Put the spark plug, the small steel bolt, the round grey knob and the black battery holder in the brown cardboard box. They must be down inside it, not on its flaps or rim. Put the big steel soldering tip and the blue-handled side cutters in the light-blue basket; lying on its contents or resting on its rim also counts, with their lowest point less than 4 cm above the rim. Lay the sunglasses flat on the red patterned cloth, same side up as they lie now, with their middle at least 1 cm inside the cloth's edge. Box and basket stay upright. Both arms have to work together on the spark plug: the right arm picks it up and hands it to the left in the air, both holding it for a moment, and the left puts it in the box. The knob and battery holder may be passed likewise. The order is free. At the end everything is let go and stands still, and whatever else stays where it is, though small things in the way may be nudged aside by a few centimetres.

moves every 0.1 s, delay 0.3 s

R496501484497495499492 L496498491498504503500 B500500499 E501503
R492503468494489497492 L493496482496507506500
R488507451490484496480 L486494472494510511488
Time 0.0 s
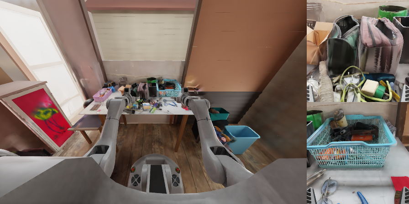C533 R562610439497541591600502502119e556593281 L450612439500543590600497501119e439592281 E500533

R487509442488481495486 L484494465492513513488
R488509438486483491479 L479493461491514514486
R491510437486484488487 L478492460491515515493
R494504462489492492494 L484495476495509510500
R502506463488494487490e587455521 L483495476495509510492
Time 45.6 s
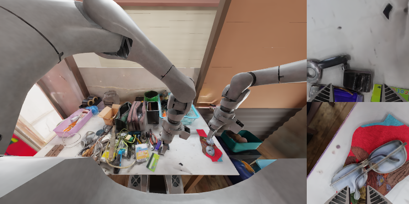C533 R600631341500600500416501446021e631509283 L518634324490599502479500402065e478485314 E500533

R500496503 L502505501e496508504
R499498501 L501503502e496506503
L500501502
L500500504
L500500504
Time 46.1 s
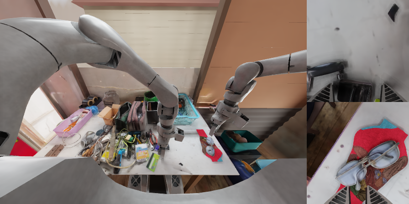C533 R600623341501600500416501446021e631504282 L518643323498600499482499402065e469491320 E500533

L500500503
L500500502
hold
hold
hold
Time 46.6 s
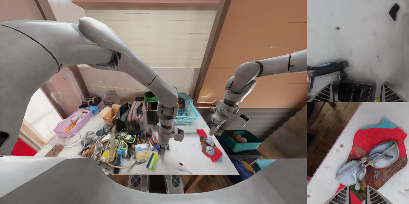C533 R600623341501600500416501446021e630504282 L518643323498600499482499402065e469492320 E500533

hold
L500500500500500500460
L500500500500500500460
L500500500500500500460
L500500500500500500460
L500500500500500500460
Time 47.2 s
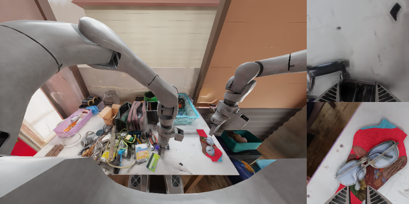C533 R600623341500600500416501446021e630504282 L518643323499600499482499402046e468492320 E500533

L500500500500500500460
R491501503501504501500 L497483502
R481502506502509501500 L493466505
R472504512503514500507 L474458516502500499490
R465505514504517500507 L458459525503499498490
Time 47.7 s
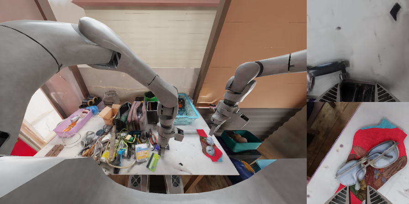C533 R599623341500600500415500447021e630503282 L518642323499600499482499402045e467491320 E500533

R462506515505518500507 L451459530502499498490e438471487
R461506514505518500505 L453458530502499498490e438475482
R460506513504519500506 L450460529502498498490
R459505514504519500505e489504519 L450461529502498498490
R460506513505519499507e488507521 L452462530502499497490
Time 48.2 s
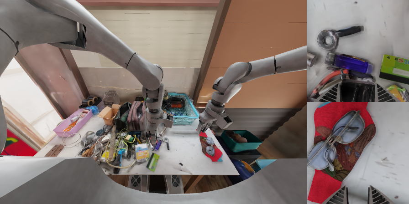C533 R581624346499600506404500472029e627501289 L502623333501600502481502402045e448477314 E500533

R460509510504519499505 L452463531503499497490
R459509510504519499506 L451467532503499496490
R460508510504519499505 L450471533503499496490e456500470
R460508509504519499507 L449476535502499497490e460507475
R460509510504519498505 L448481534502499497490
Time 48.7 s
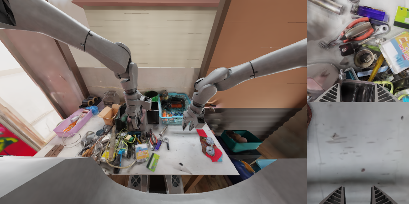C533 R559626353502599514400501506037e619502299 L475607348502600506482506402045e423469302 E500533

R460509509504519498506 L446487534502499497490
R460509509504519498505 L446489535502499497490
R462509509503519498506 L444494535502499497490
R464509509503518497505 L443498535502500497490
R473508506502513498505 L445509534
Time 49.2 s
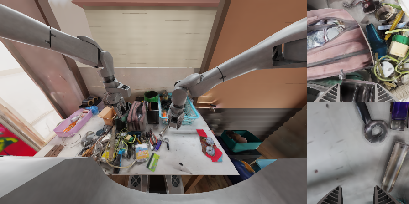C533 R540628359508598520407500537044e605506314 L450599364505599509483510402045e408471291 E500533

R479506503502509499500 L446519533501499498490
R490503501501505499500e480499505 L455535529
R497502500e488493502 L462547527500500499490
R501499503 L477561521
R501499503 L488568515
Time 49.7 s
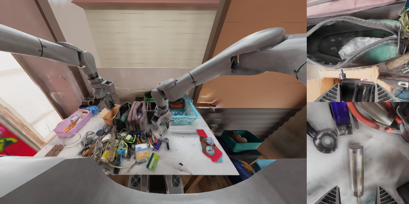C533 R523630363516596522420499561050e584514324 L420601384509599514485515402045e403482295 E500533

L499560507e509538524
L504548502e506531516
Re497493500 L502534497
Re496492500 L502521497
R499498502 L503509500
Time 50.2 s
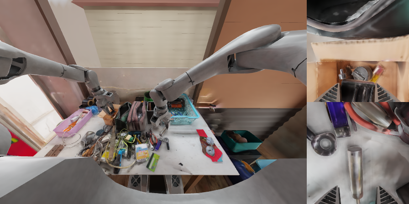C533 R523631363516596522421499561051e581512325 L412626395510598515485516402045e407498309 E500533

L503505501
L503502501501500499514
L503501500501500499514
L502500499500500500513
hold
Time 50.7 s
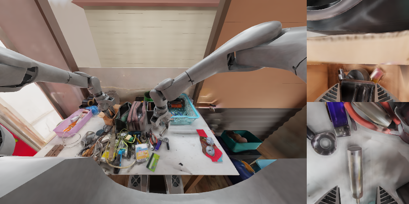C533 R523631363516596522421499561051e581510325 L412634394509599514485515402045e409504311 E500533

hold
hold
hold
hold
hold
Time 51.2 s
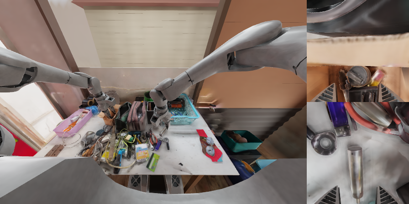C533 R523631363517596522421499561051e581510325 L412635395510599514485516402056e408504311 E500533

hold
R499511496500498500487 L499485497
R498522492500495500487 L497471495
R499527494500496500493 L494452496
R501526499 L492442495
R501518502 L492438496
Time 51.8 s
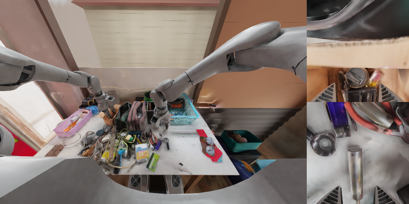C533 R523632363516596522421499561045e580510325 L413633394510599513484515402056e408503310 E500533

R501511501 L492438496
R500505501 L494450497
R499503501 L495462498
L496481499
L498493500
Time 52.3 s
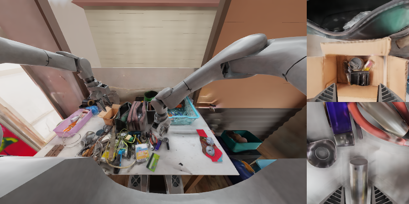C533 R524642362516596523419499558036e580516325 L409605390510599513484515402056e402489300 E500533

hold
hold
hold
hold
hold
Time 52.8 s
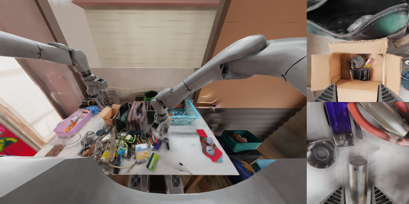C533 R523642362516596523419499558036e580517326 L409598389510599514484516402056e401486297 E500533

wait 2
R500499500500500500464
R500499500500500500464
R500500500500500500479
R500500500500500500479
R501499500500500500479
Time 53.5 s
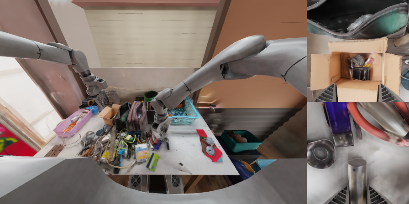C533 R523642362516596523419499558022e580516325 L408598389510599514485515402056e401485296 E500533

R500499500
R498483494 L519500495500504502500
R497466488 L538500489500508504500
R501448482 L559497485501512506500
R506439478 L568497483502514508500
R516437500500500502490 L573497481502515509500
R524440523499500504490 L572497481502514509500
R533455541499501505490 L573498481501514509500
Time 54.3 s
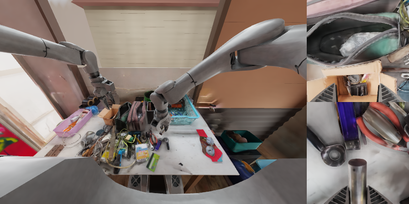C533 R522628356515596522418500557022e583508324 L425599384505599513473514405056e404481296 E500533

R540469551499501505490 L573500478500514508500
R544482555499501505490 L572503477500515509500
R545489556499501504490e520503489 L572504476500515509500
R545497555499500504490e511508496 L572506476500515509500
R542499556499500504490 L571507476500514509500
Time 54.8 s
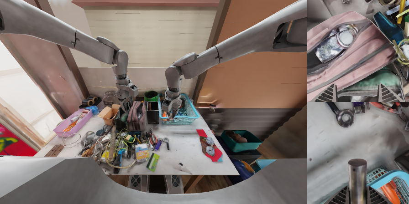C533 R536607370508598520418496557022e599497315 L460597375493598516449511415056e420471301 E500533

R541515552499500504490 L562526481500513509500
R538530549498500503490 L553544487500512508500
R526547538498500502490 L528563497499508505500
R518559530499500502490 L508572506499504502500
R508556516 L496564507
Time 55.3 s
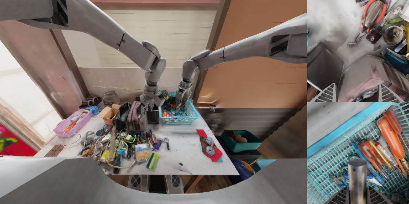C533 R558608398502598519418491557022e603505315 L493602366483596521429503429056e448470310 E500533

R503547508 L496551505
R498531503 L499528502e499522510
R498520501 L502511499e497511505
R499510501 L502502498
R499505501
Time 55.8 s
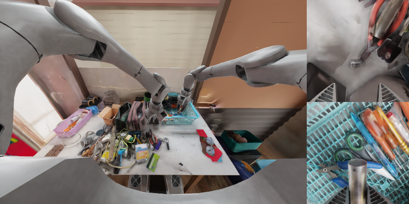C533 R565630410500598518418490557022e595523321 L495629369480596522426500433056e459487320 E500533

R499502501500500500516 L502501500
R499501501500500500516 L502501500
R499500500500500500515
hold
hold
